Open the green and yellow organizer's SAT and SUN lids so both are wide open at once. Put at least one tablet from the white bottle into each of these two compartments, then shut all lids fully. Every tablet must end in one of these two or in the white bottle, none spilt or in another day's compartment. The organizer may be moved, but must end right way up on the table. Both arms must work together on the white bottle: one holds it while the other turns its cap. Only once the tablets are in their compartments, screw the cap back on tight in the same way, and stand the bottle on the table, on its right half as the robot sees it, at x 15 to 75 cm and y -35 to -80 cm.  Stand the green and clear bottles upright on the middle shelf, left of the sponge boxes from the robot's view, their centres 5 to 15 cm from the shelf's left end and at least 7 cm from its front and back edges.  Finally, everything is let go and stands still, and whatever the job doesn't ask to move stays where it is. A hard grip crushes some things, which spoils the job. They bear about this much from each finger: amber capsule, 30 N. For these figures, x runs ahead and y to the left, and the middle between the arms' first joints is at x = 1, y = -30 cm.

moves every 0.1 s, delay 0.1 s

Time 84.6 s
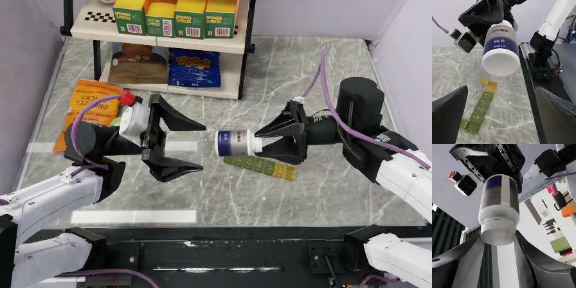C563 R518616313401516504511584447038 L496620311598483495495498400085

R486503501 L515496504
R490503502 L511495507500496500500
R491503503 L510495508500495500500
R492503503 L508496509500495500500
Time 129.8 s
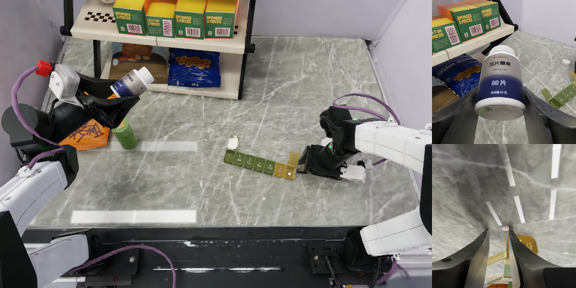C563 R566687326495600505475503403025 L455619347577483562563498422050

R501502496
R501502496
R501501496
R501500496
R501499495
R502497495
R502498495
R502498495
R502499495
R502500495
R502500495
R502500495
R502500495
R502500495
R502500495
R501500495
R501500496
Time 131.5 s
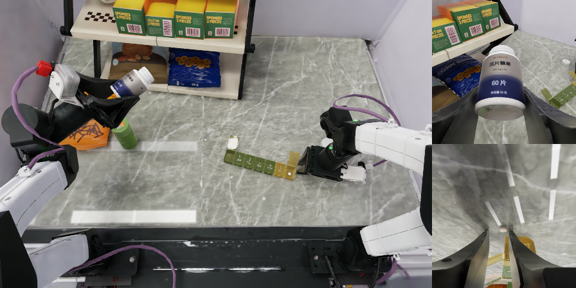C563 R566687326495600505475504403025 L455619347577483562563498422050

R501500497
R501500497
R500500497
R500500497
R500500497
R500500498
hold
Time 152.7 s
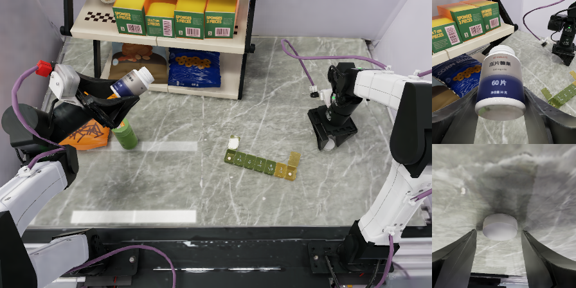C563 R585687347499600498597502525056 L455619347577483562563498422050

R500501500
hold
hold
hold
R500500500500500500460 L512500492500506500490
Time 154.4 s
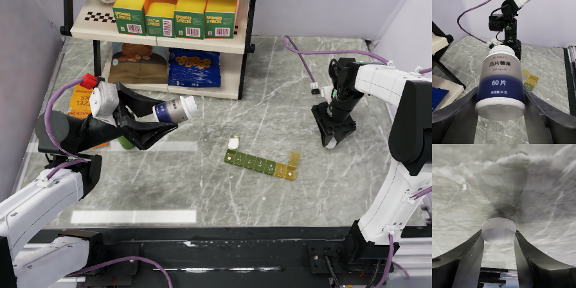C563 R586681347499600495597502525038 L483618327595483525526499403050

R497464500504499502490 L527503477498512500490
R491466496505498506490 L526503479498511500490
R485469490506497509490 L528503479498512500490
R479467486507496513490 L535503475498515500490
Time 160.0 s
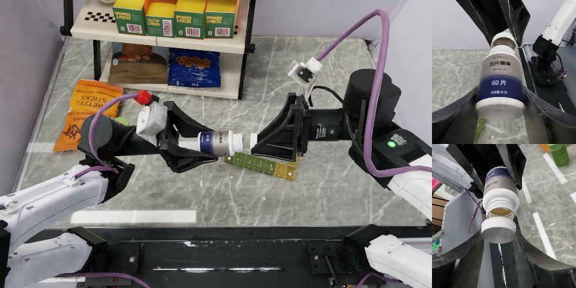C563 R517614312401515507515559579038 L501619312598483499498498400050

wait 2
R497502501499499499490
R494503502498498499490
R493503503498498499490
R492506504497498498490
R492506503497498498490
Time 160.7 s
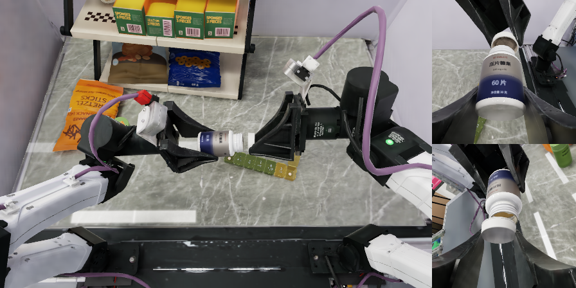C563 R515613312401516505513560579038 L501619312598483499498498400050

R492505503497498498490
R492506504497498498490
R495506504497499498490
R496506503
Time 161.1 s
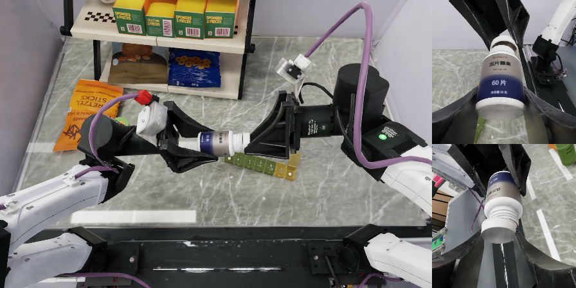C563 R513614312401517503513561578038 L501619312599483499498498400050

R497502502
R498501501
R498501501
R498501501
hold
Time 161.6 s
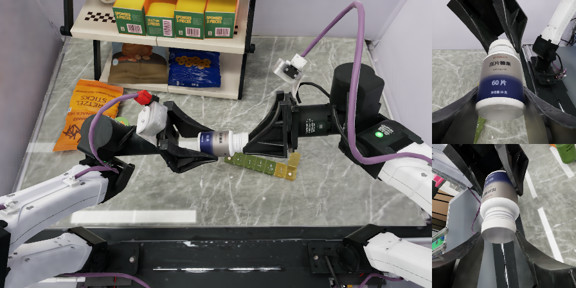C563 R513615312402517502512562578038 L501619312598483498498498400050

hold
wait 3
R498501501
R496502501499499500490
R493502502499498499490
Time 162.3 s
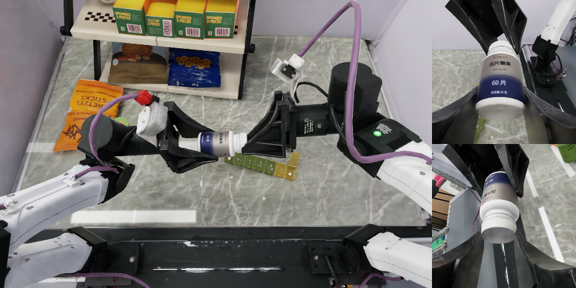C563 R512615312402518501512562577038 L501619312598483498498498400050

R492502502498498499490
R494502502
R497502501
R498501500481503500490
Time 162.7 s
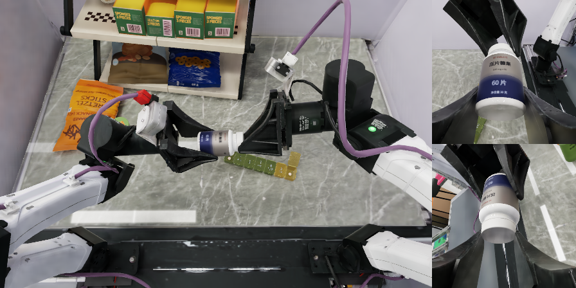C563 R511615313402518500512564576038 L501619312598483499499498400050

R498502500462506500490
R498502499445509500490
R498501499436511500490
R498501498433512501490
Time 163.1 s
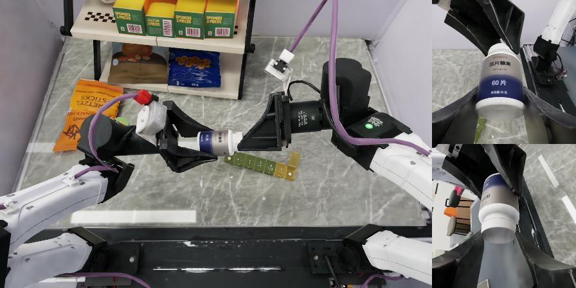C563 R510615314402519500518590540037 L501619312598483499499499400050

R498501498431512501490
R498502498429513501490 L501502498
R498501499429513501490 L501502499
R498501499428513502490 L501502499
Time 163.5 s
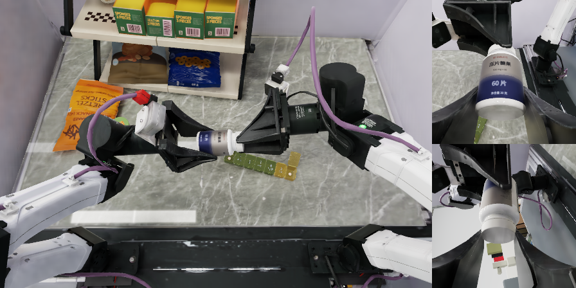C563 R510616314402519502518595476037 L501618312598482499499499400050

R498501499428513502490 L501502499
R499501499447509502490 L502502499
R499500499466506501490 L502502499
R499498499477504501490 L502501499504501500490
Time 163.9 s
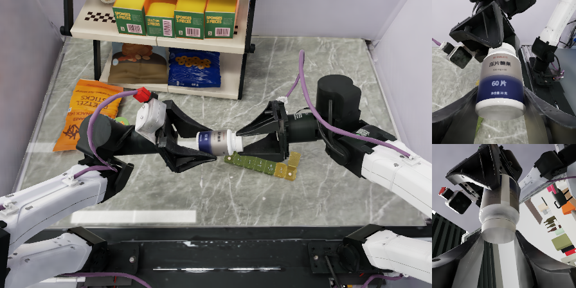C563 R511617315402517502513580441038 L501619312599483500499492400050

R499498499481503500490 L502500499507501500490
R499498499483503500490 L502500499508501500490
R499498499484503500490 L502501499509501501490
R499499499485503500490 L502501499509501501490
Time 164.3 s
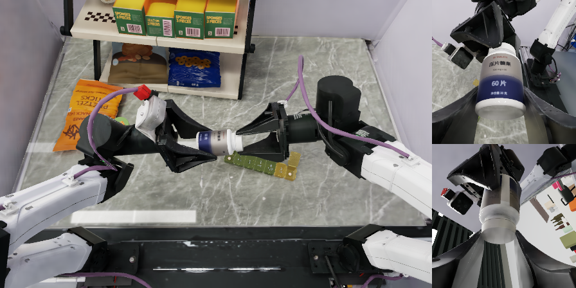C563 R510617315402517502512578438038 L501619312598483501499490401050

R499499498486503500490 L502501498509501501490
R499499498486502500490 L502501498509501501490
R499499498486502500490 L502501499509501501490
R499499498487502500490 L502501499509501501490
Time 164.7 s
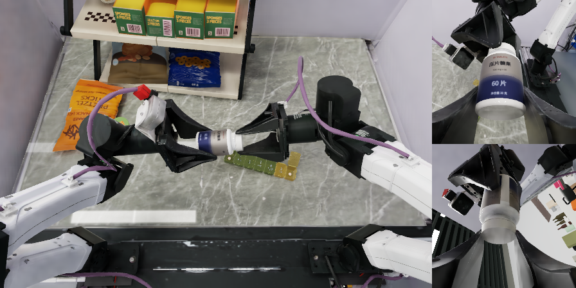C563 R510617315402517502512577437038 L501619312599483501499489401050

R499499498487502500490 L502501499509501501490
R499499498487502500490 L502502499510501501523
R499499498487502501490 L502501499510501501523
R499499498487502500490 L502501499509501501522
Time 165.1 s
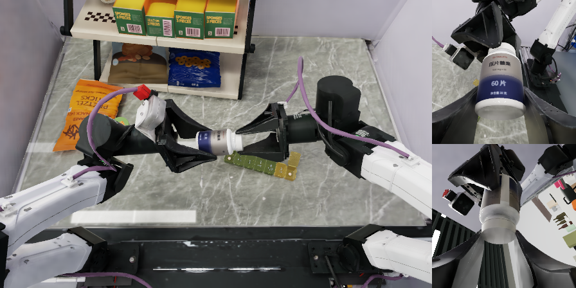C563 R510617315402517501512573433038 L501619312599483500499493400070

R501501499493502500490 L501500500506501500500
R502503499497502500490 L500499500503501500500
R502504499
R501505499 L499497500
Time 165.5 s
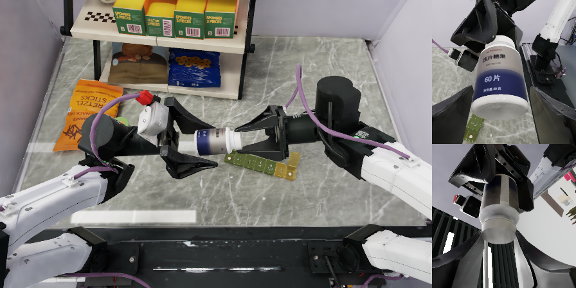C563 R510615314401516502510569428038 L501620312599484498498497400072

R514504500 L499496501
R527500501 L500496501
R541496501 L500496502
R548496500500498498490 L500497502
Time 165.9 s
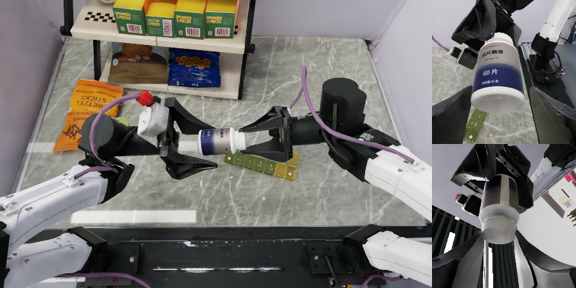C563 R515615316402517506508570429038 L501620312599484498497498400072

R537498495498495498490 L499498501
R530504501498495492490 L499499501
R527511506498495486490
R523521515498496480490
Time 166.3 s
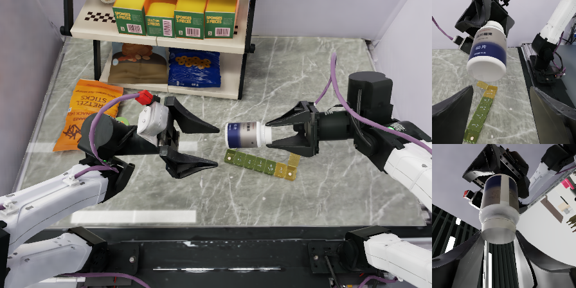C563 R525615319403524507512570430038 L501619312599484498497498400072

R522529518497498476490
R517536515497499473490
R517535517498500471490
R518534521499501471490
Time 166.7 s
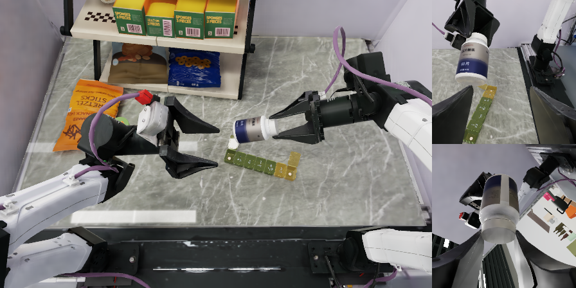C563 R530624327411545507528564429038 L501619312599483498497498400072

R519533525499501470490
R519533526498502470490 L509506511500498503500
R519533526498502470490 L518512522500497506500
R515524516498501478490 L517513523500496507500
